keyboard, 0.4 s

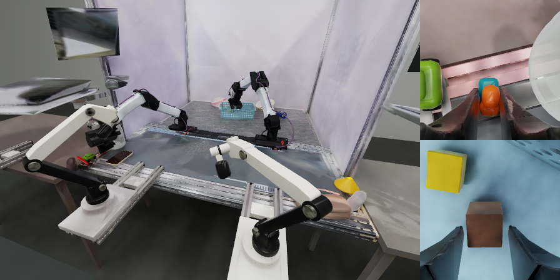R 215 528 1551, -16 88 44, 94 0 33, 44. L -594 526 885, -71 54 46, 52 -4 85, 17. Camera 550, 0 46 89, 100 0 0

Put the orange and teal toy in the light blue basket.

R> d24 r33 s8 k1 q3 l2 z2 L> d45 r21 w6 i1 e2 l2 x17
